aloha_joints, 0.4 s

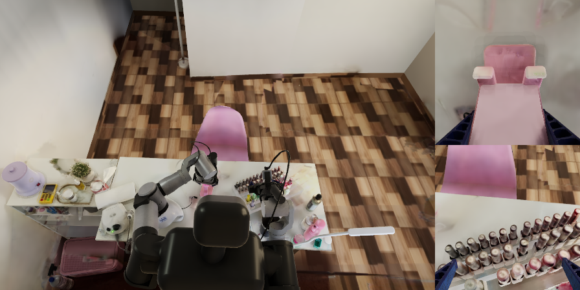R joints -10 -8 -7 -138 -15 87 -93, 435 -227 190, 79 11 -61, 14 -99 0, 103. L joints -68 27 -48 -77 54 93 42, 448 59 101, 17 -2 -99, -13 -99 0, 64. Camera -166 -20 1392, 56 2 -83, 4 -100 0
[-1.191, 0.477, -0.840, -1.348, 0.941, 1.620, 0.733, 0.62, -0.172, -0.137, -0.122, -2.402, -0.256, 1.526, -1.617, 1.00]

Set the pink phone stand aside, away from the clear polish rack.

[-1.194, 0.478, -0.840, -1.351, 0.938, 1.622, 0.733, 0.43, -0.172, -0.137, -0.122, -2.402, -0.256, 1.526, -1.617, 1.00]
